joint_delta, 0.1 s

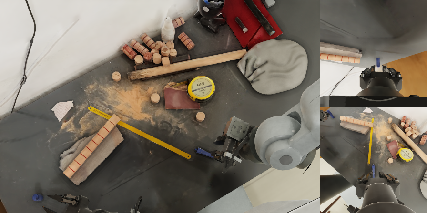R joints 37 38 -125 137 99 -12 40, 229 -142 66, 19 23 -95, 70 -71 -3, 27. L joints 93 -72 -1 -114 153 4 75, 271 292 52, 58 60 -54, -72 69 0, 29. Camera 148 42 1098, 22 -10 -97, -40 -92 0

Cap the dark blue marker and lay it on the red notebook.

R486510501492490504497501 L500500500500500500500501
